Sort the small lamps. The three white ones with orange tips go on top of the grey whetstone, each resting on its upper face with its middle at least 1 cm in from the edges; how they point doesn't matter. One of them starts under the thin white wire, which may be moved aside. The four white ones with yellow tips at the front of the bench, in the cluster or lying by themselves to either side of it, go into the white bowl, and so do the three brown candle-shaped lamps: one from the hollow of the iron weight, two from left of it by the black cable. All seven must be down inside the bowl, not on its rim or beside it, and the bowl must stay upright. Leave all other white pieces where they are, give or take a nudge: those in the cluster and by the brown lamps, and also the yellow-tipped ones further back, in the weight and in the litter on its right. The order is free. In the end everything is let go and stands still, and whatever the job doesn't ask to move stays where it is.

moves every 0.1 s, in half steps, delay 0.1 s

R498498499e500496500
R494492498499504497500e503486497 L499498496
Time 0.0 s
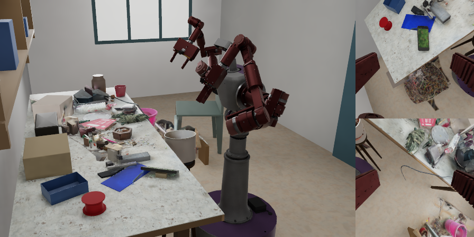C520 R498615820447582480426466558092e554606904 L524612603446583483522533592092e574613553

R489488494498510495500e505470493 L499498496
R482484491496514494500e505456487
R473480486496516492500e502444482
R466478481497518490500e498430476
R460478477499520491500e493420468
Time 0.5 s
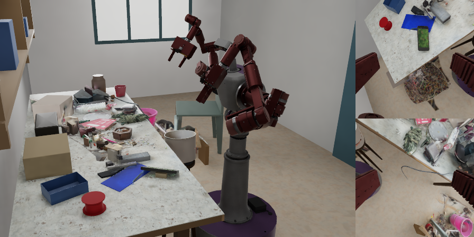C520 R493612818449585484431471566092e554596901 L524612603446583483522533592092e574613553

R450480469499522491500e483412460
R442482462500524489500e472406449
R434488453500524487500e458402440
R426496441502524488500e443402428
R420508428502522490500e429406419
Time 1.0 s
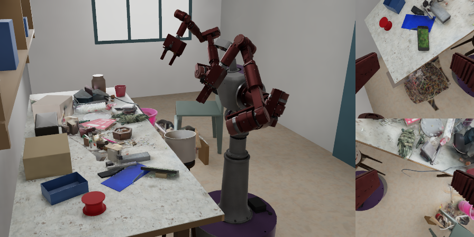C520 R478607808455589494444477580092e547574889 L524612603446583483522533592092e574613553

R415522418502520490500e416416410
R415536407502518488500e401428398
R416554397503516486500e389440389
R421572388503516486500e381458382
R429590380503514486500e376480378
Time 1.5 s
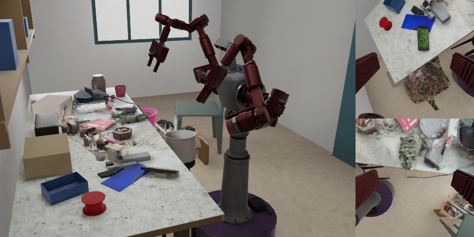C520 R456616785463593503458481589092e523556864 L524612603446583483522533592092e574613553

R440606374501510485500e374500378
R453620372499508485500e378520379
R467632373498508482500e384538381
R483638377498508482500e391552384
R501640381498508482500e401564392
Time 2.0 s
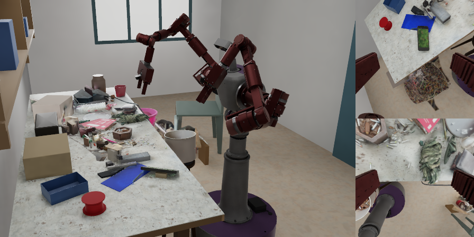C520 R443646753477597505465487593092e493558834 L524612603446583483522533592092e574613553

R515638388496506482500e413574400
R525632396494506481500e427578409
R534622408495506483500e440576419
R538608420497506484500e451574429
R538590431497506486500e462566441
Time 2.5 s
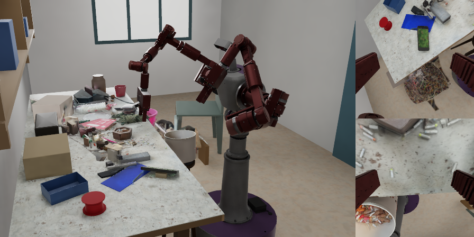C520 R448679727492600503470495595092e473576810 L524612603446583483522533592092e574613553

R535572445496504488500e474554454
R527552461497504490500e482540468
R516532478498502495500e490524481
R506512489e496510492
R500502494
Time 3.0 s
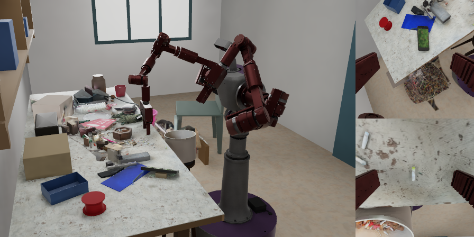C520 R455693717499600500472499596092e467587801 L524612603446583483522533592092e574613553

R499500496
hold
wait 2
R501502498500502500460
R501504498500500500460
R502506501500500500460
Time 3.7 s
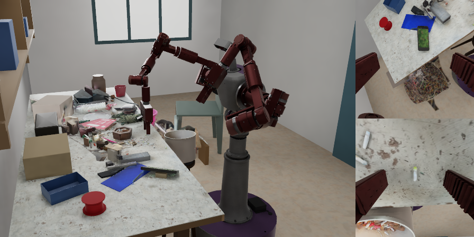C520 R455693716500600500473500596064e467587801 L524612603446583483522533592092e574613553

R502508501500500500460
R502508501500500500474
R502510501500500500491
R502512501
R504512501
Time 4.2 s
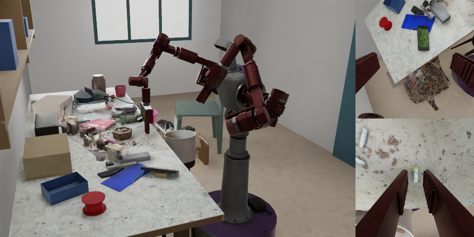C520 R455695716500600500472500596018e467588801 L524612603446583483522533592092e574613553

R504512501
R502512501
R500514500
R500514500
R502510501
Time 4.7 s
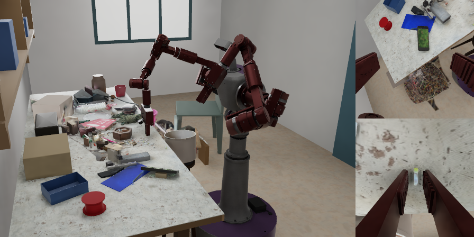C520 R456698716500600500472500596018e466589800 L524612603446583483522533592092e574613553

R500508500
R500504500500502500488
R500502500500502500488
R499500497
hold
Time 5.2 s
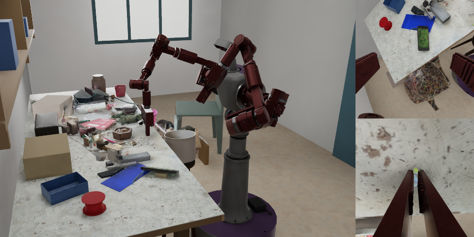C520 R456699717500600501472499596004e466589800 L524612603446583483522533592092e574613553

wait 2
R501490498
R501478498
R500474500
R500474500
R500484500
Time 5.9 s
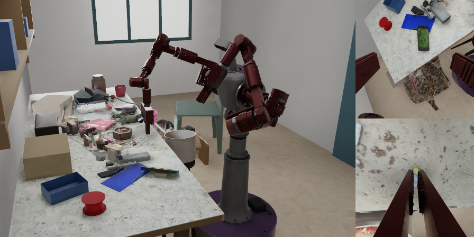C520 R456696717499600500473500596004e467588801 L524612603446583483522533592092e574613553

R500494500
hold
hold
R539486487500490500500e508490490
R623454460500468500500e524464470
R685436454500454500500e539446457
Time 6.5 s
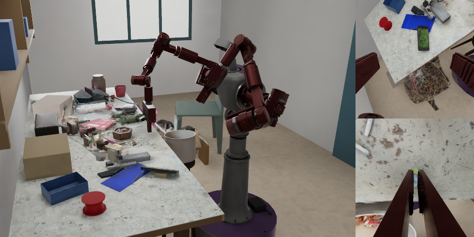C520 R463691714499600500467500594004e468585800 L524612603446583483522533592092e574613553

R652450474500462500500e534456465
R567478492502482501500e516480485
R511496500
hold
hold
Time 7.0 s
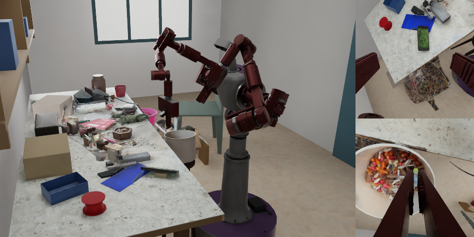C520 R487683710500600501448499585004e474579793 L524612603446583483522533592092e574613553

hold
R535548491499486502500e497518473
R607632481499460502500e493552419
R633644485501454498500e496562407
R576574496501476496500e499536449
R515516499
hold
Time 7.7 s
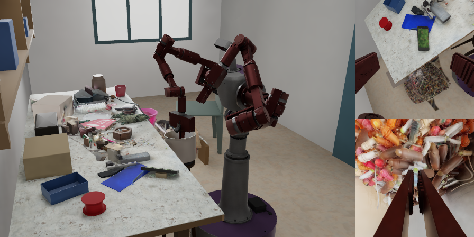C520 R506705707500600500429500571004e473588780 L524612603446583483522533592092e574613553

hold
hold
R500500500499500502524
R500500500500500500524
R500500500500500500508
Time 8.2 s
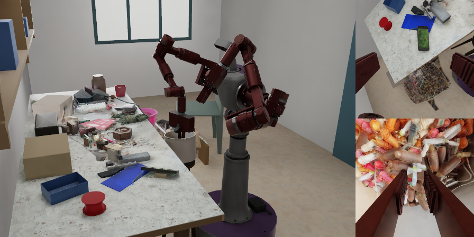C520 R506705707499600500429499571024e473587780 L524612603446583483522533592092e574613553

hold
hold
hold
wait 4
R467464498500514500500e501484520
R413392498500536500500e505452557
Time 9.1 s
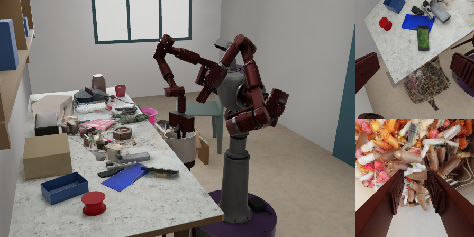C520 R504704707500600501431499572028e473587781 L524612603446583483522533592092e574613553

R405372497500540500500e509446563
R453430500498522499500e507472534
R491484501
hold
hold
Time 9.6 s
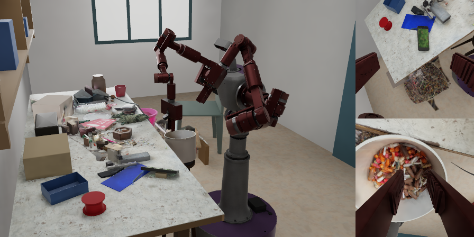C520 R491687707500600500446500584028e474579790 L524612603446583483522533592092e574613553

hold
R464500493498506506500e499500502
R369500480492524516500e493506512
R262496486488542528500e484512526
R207490517488550534500e481514534
R224484544490548533500e484514532
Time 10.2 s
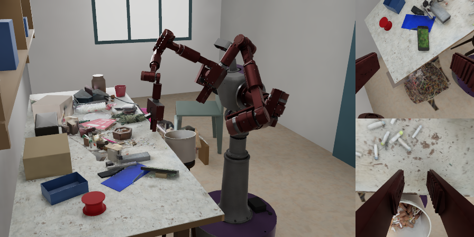C520 R457686704485599495465499594028e472581793 L524612603446583483522533592092e574613553

R315486546494532523500e490510522
R428494523498512510500e497504509
R488498504
hold
hold
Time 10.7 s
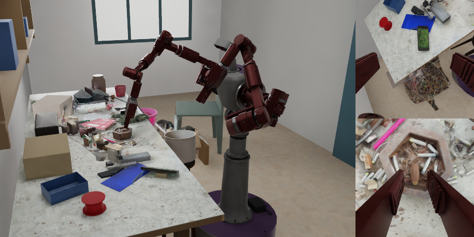C520 R425683711470595496484499599028e470582797 L524612603446583483522533592092e574613553

hold
R498510499500500500493
R496520501500500500493
R496524501
R496522501
R498514499
R498510499
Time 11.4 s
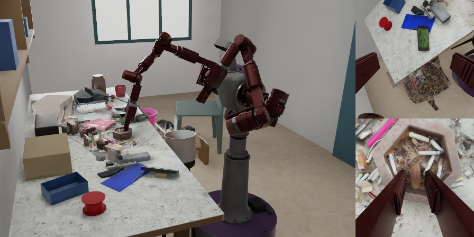C520 R424688711471596496484499599022e469585797 L524612603446583483522533592092e574613553

R496510499
R496510501
R497508501
R500504500500500500487
R500502500500500500487
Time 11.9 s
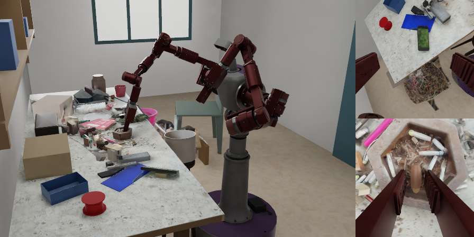C520 R423690711470595496484499599018e469586796 L524612603446583483522533592092e574613553

R500500500500500500495
hold
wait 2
R500490500500500500505
R500480500
R500474500
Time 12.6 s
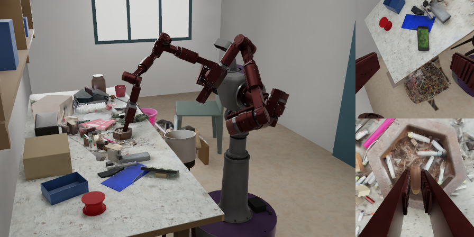C520 R423689711470595496484499599012e469585796 L524612603446583483522533592092e574613553

R500474500
R500474500
R500472500
R498484499
R498494499
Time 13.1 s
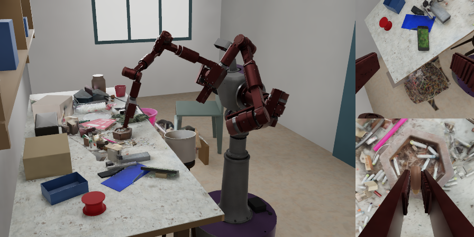C520 R424683711470595496484499599012e470583797 L524612603446583483522533592092e574613553

hold
hold
R541506487502488494500e501500496
R644516461509458482500e507494486
R753522454515426471500e514488473
R801518475518412468500e518484468
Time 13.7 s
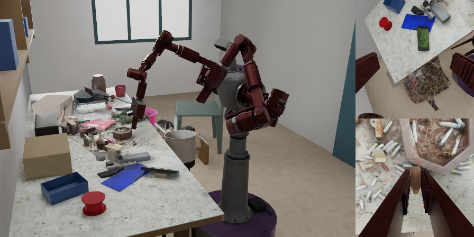C520 R444685706480598495463497593012e471582795 L524612603446583483522533592092e574613553

R774508508517418470500e517486470
R680502521511444481500e512490479
R570500513505478493500e505496493
R512498502
hold
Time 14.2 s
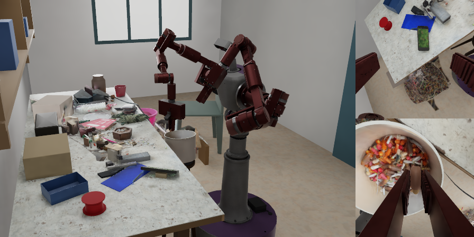C520 R492687707500600500423499563012e474580789 L524612603446583483522533592092e574613553

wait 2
R519540490500480500500e496518475
R562614476500440500500e493554431
R580626478500434500500e495562421
R548564492501468498500e501534458
R511514498500494500500
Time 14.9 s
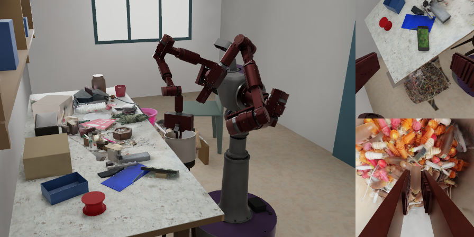C520 R501703703499600500407499536012e473588779 L524612603446583483522533592092e574613553

R513522494501492498500e501512485
R507510498
hold
hold
R500498500500500500514
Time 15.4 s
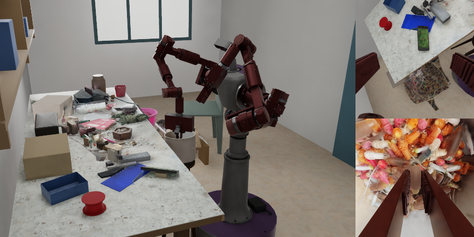C520 R503705703499600500405499533012e473589778 L524612603446583483522533592092e574613553

R500500500500500500508
hold
hold
hold
hold
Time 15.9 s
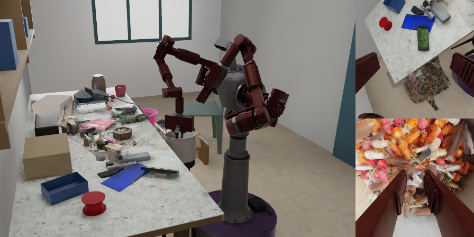C520 R503705703499600500405499533021e473589778 L524612603446583483522533592092e574613553

hold
hold
hold
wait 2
R466460505e499478525
R414382515e504444570
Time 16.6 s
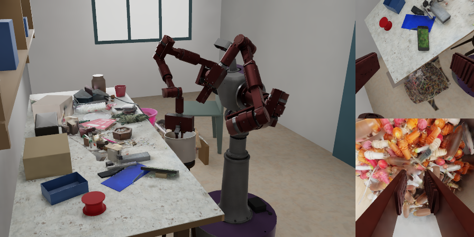C520 R502704703500600501405499532021e473588779 L524612603446583483522533592092e574613553

R408360520499500502500e507438579
R456424510e506468543
R493484502
hold
hold
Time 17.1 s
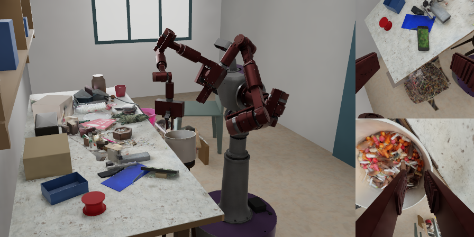C520 R489685705498600500405498532021e474580789 L524612603446583483522533592092e574613553

hold
R487500495e496506501
R452506487499498497500e489516500
R408516477e484530498
R373524479e479540494
R355532490498500499500e476546496
R350536503500498500500e476548496
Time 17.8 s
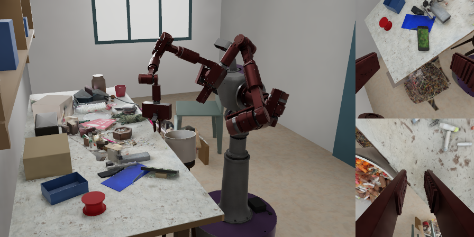C520 R467688701500600499405500530021e471586788 L524612603446583483522533592092e574613553

R362536516e481546495
R391532520e484538496
R434522517502500501500e490524498
R474508508e496510499
R496502501
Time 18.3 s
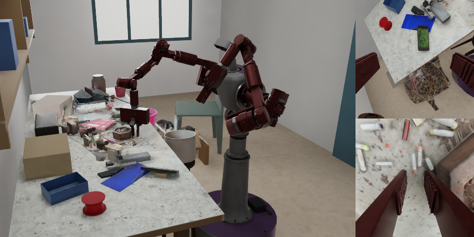C520 R439695705499600500404499529021e467595788 L524612603446583483522533592092e574613553

hold
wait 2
R502508501500500500495
R503514503500500500495
R504516501
R502514501
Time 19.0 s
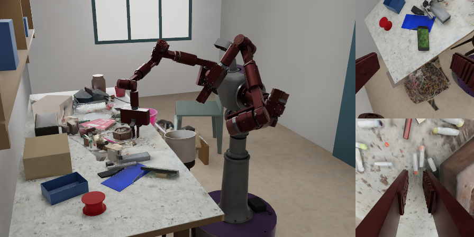C520 R440697704500600500404499529017e466596787 L524612603446583483522533592092e574613553

R502512501
R500510500
R500508500
R500504500500500500489
R500502500500500500489
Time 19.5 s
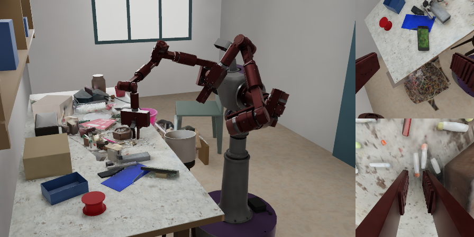C520 R440699705499600500404499529013e466597787 L524612603446583483522533592092e574613553

hold
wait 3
R500490500
R499478502
R502474501
R500472500
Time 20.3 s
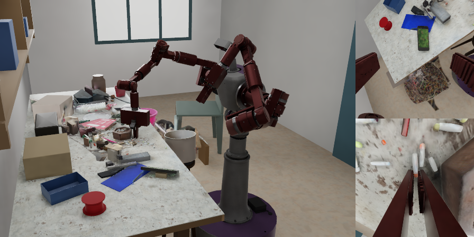C520 R440697705499600501404499529005e466596787 L524612603446583483522533592092e574613553

R500484500
R498496499
hold
hold
R500498470497502503500e504502484
R503494397488508510500e517512440
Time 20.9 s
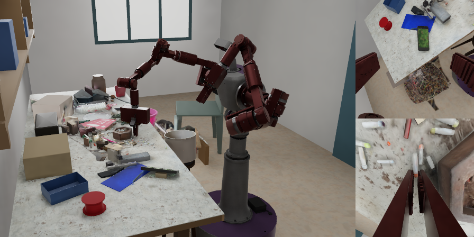C520 R440694704499600500404499529005e468595785 L524612603446583483522533592092e574613553

R516488314475516516500e535522393
R539482263466520517500e554530369
R562478259464520512500e568534365
R573480299469516508500e566532388
R557486374480508503500e547522430
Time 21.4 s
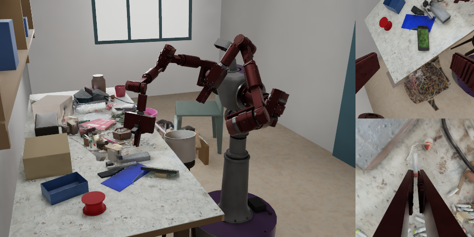C520 R448690653485596476411497546004e478601761 L524612603446583483522533592092e574613553

R527496450491502501500e520508473
R503500491
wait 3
R500506500
R497512501
R499510502
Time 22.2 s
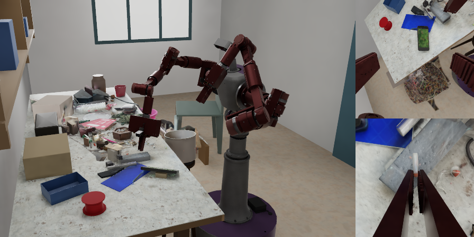C520 R453689642483594470412499548004e483603753 L524612603446583483522533592092e574613553

R499510502
R500510500e491520501
R500508500e490522503
R500506500
R500502500500500500509
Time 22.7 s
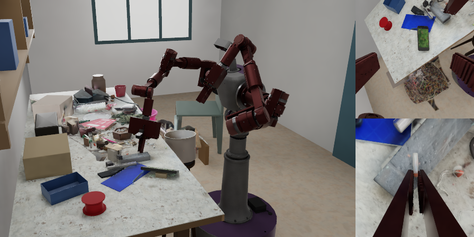C520 R453691642483594470412499548004e481606754 L524612603446583483522533592092e574613553

R502500501500500500509
hold
hold
hold
hold
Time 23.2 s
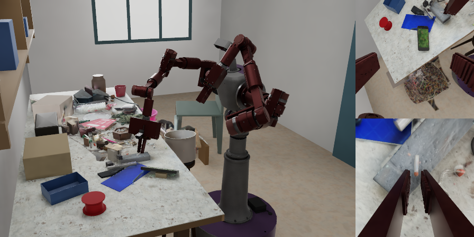C520 R453692642483594470412499548013e481606754 L524612603446583483522533592092e574613553

R500490500
R500480500
R500476500500500500536
R500474500500500500536e497502501
R500484500500500500515e497508501
hold
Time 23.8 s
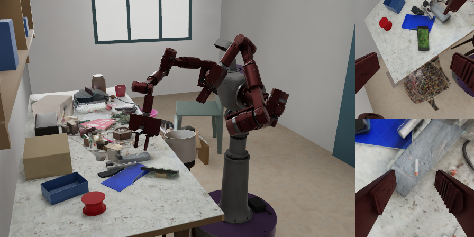C520 R453687642483594470412499548049e481605754 L524612603446583483522533592092e574613553

hold
hold
R487504512503508499500e499500502
R455512543506526496500e491494512
R419520581507548492500e484486526
R398522610507562492500e478482537
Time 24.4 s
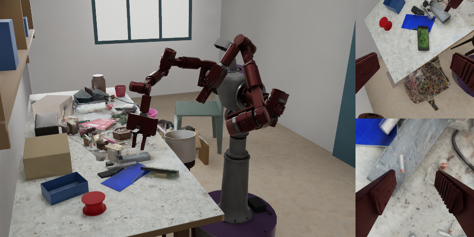C520 R447689649481595475420500560049e480605756 L524612603446583483522533592092e574613553

R396518617509564493500e478482537
R413512605508556495500e483486528
R446504566503536497500e491488520
R478500526500514500500e494494511
R496500505
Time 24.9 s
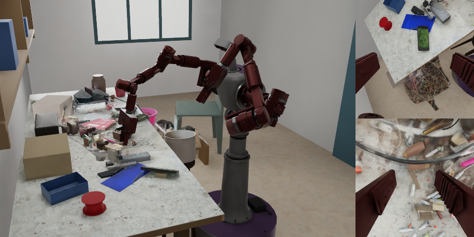C520 R426692672478597490455499589049e476602763 L524612603446583483522533592092e574613553

hold
hold
hold
R497508501
R496518501
R496524501
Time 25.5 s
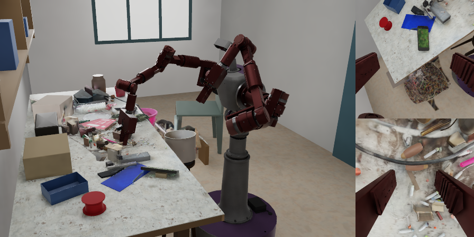C520 R426693672478597489455500590049e475602763 L524612603446583483522533592092e574613553

R496524501
R497516501
R499508502
R496504499e496518501
R492502497e494522498
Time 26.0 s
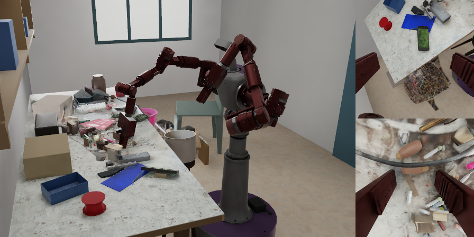C520 R425696673478597489456500590049e475604763 L524612603446583483522533592092e574613553

R494502498
R495500496
R496502499
R498504499
R501506498
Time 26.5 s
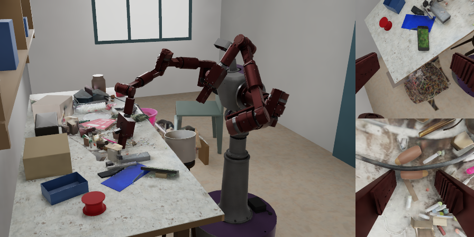C520 R424697672478597489456500590049e474607763 L524612603446583483522533592092e574613553

R500506500
R498506499
R498506499e496518501
R500504500500500500477e495516502
R500502500500500500477
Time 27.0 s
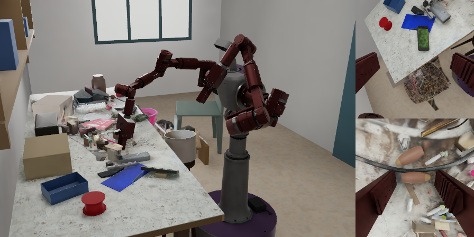C520 R423698671478597489456500590042e474609763 L524612603446583483522533592092e574613553

R500500500500500500491
R500500500500500500495
R500500500500500500495
R500500500500500500495
R500496500500500500505
R500492500
R506492502
R509494503
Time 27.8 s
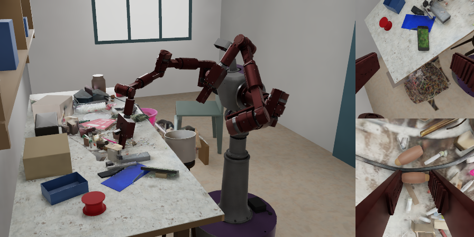C520 R424698672478597490456499590032e473609763 L524612603446583483522533592092e574613553

R507494505
R503486503
R504476501e495500507
R504472501e498500506
R502474501
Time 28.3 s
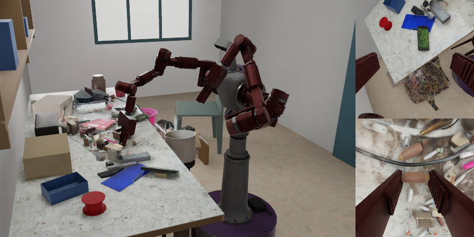C520 R425694672478597490455499590032e473607765 L524612603446583483522533592092e574613553

R499486502
R500496500
hold
hold
R507496498501496498500e500496500
R531490496503484499500e500486506
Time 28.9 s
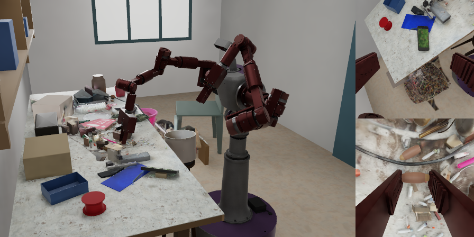C520 R426691673478597490455499589032e473606766 L524612603446583483522533592092e574613553

R563484495503472499500e498472516
R594480500505460498500e497460526
R617478513508452495500e499452532
R634480530509446493500e502446537
R642486549511444493500e504442542
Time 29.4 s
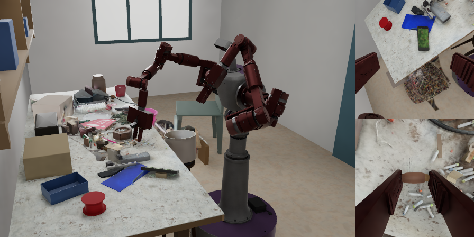C520 R449687674485598488428497569032e473597771 L524612603446583483522533592092e574613553

R643492569514446492500e506442543
R636496582514448492500e508446541
R622498587514454492500e509452539
R599500585514462492500e509460533
R573500569510472495500e508468524
